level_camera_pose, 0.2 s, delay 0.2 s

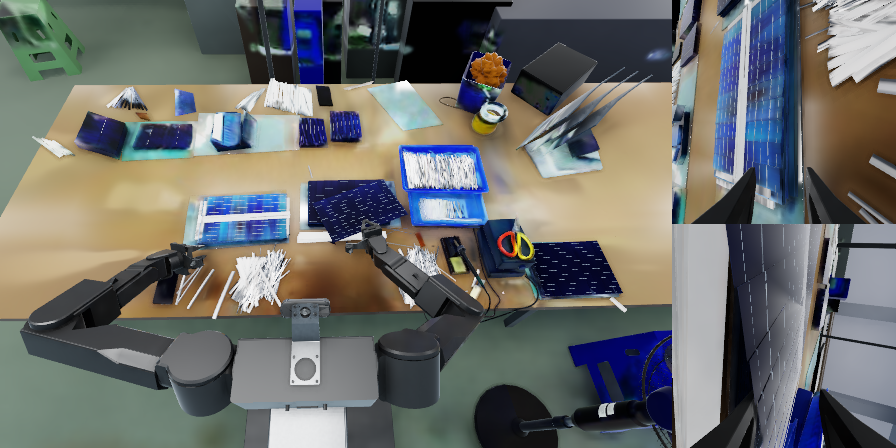R 126 1133 702, -25 34 91, -14 -94 31, 39. L -440 1085 568, 52 58 63, 6 70 -71, 32. Camera 1197, 1 85 53, 100 -1 0
R531783426475534591486406531039 L390771392552558563506570429032

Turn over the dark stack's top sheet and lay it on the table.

R530775426473526593488404524001 L390771392552558563506570429033
